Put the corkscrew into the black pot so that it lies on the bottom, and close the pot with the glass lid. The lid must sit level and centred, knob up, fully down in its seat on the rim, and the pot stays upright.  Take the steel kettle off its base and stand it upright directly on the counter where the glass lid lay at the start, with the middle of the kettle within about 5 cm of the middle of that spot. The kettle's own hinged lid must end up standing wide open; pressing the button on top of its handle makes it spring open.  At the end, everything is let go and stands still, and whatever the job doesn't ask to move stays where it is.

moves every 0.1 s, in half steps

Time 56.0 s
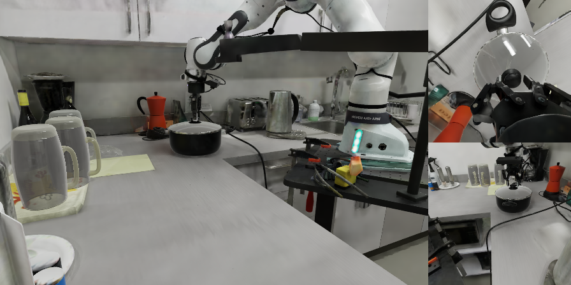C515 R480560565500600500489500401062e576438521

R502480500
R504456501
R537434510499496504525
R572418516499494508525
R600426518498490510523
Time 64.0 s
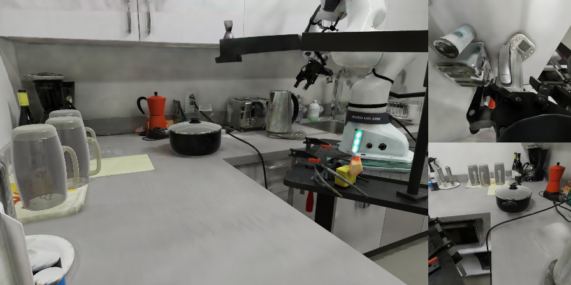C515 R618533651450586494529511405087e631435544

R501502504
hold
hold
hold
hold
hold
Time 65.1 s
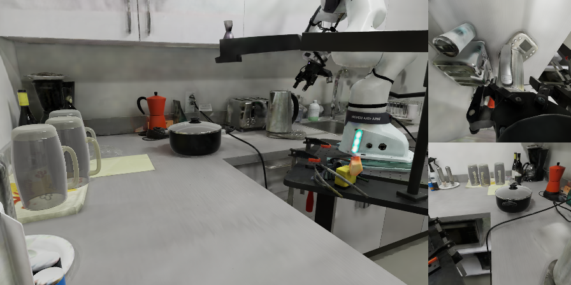C515 R617535652449586494532512406087e631437546

R461560514498492498500
R464564509494494497500
R471560504493496495500
R483542503495498495500
R488536500495500495500
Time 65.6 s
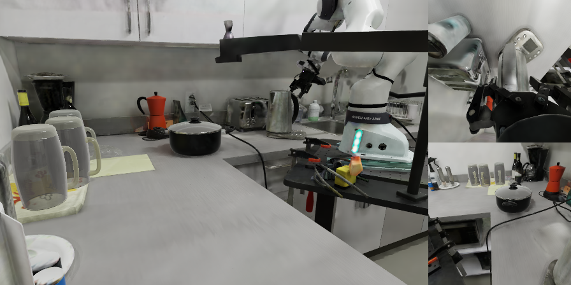C515 R611546652449585490535510407087e629442550

R490528498495500495500
R490526496493500495500
R490522498495502495500
R488518496493502493485
R487514494493502493485
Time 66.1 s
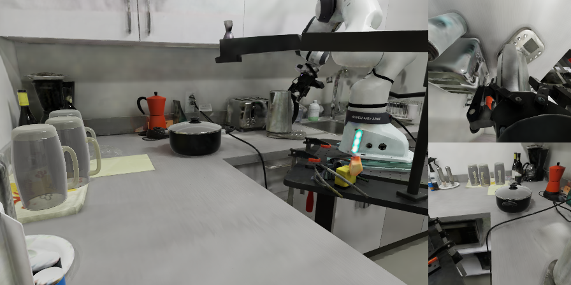C515 R609550652449585488536508407080e629444551

R487510494491502493487
R487506492491502493500
R487504490491504493500
R490504488489504492500
R494502489491502493500
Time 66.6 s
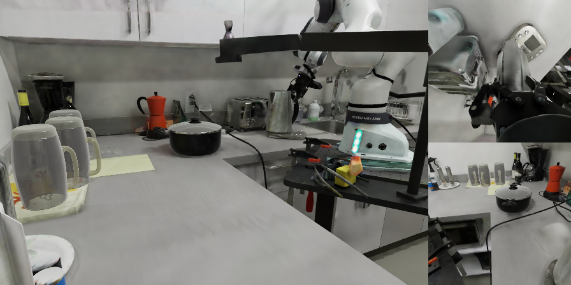C515 R606551651449585487536506407072e627445551

R498502489491502493500
R502502490493502493460
R504500490493502493460
R504500490493502493460
R504500490493502493460
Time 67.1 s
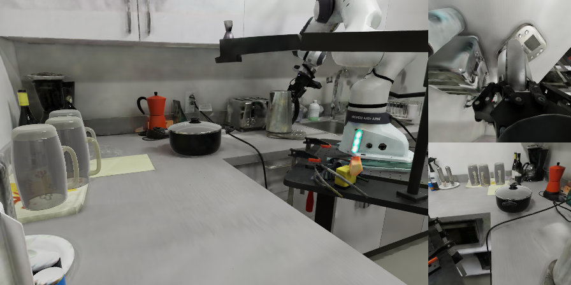C515 R606551651451586487535506407047e627445552

R500504486493502495460
R498506486493502495460
R498506488494502497460
R496506489496500497460
R496506489
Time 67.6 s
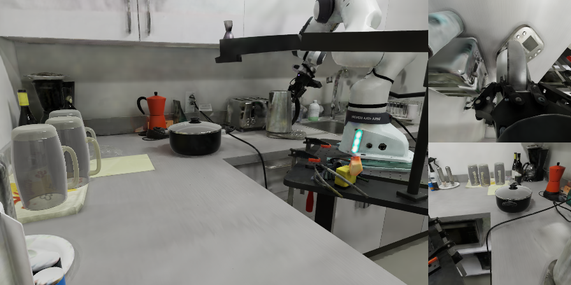C515 R606550651452587486535504406044e627445552

R496506489
R496506489
R496506489
R496506489
R496506489
R496506489
R496506489
R496506489
R496506489
R496506489
R496506489
R496496489
R496486489
R496474489
R496460489
R492450485
R491438480
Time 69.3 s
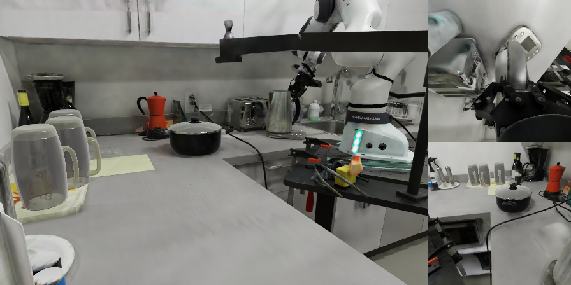C515 R607550650454587484535502406043e627444551

R489428468
R489416456
R491408442
R494402434
R497400429
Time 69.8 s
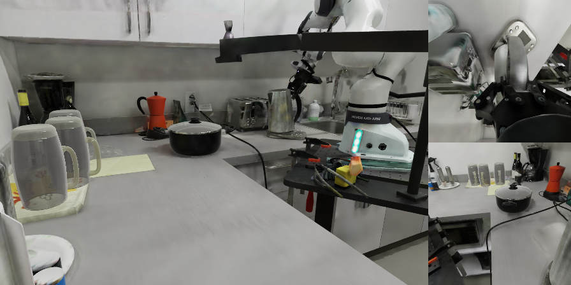C515 R605545644454587482536500407042e626439547

R497400429503502505490
R496408439505502505490
R492412448505504507490
R491424464507502505490
R494434477507502505490
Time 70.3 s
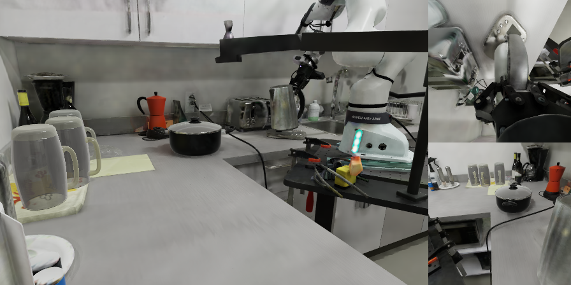C515 R605539635454587480536498407042e626431540

R496442487507502505490
R497446495507504505490
R496446499509504506490
R496444501509502506490
R494446501509502506490
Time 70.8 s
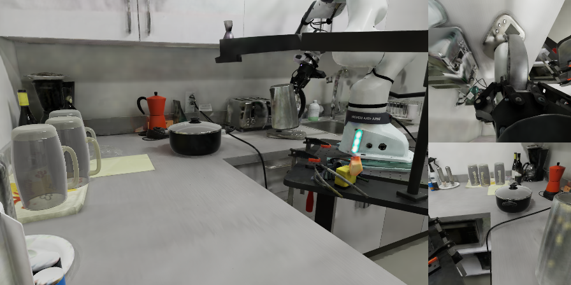C515 R605537634454587482536499407042e626429538

R492452501507502505490
R492468501505502505490
R494486499
hold
R500512502
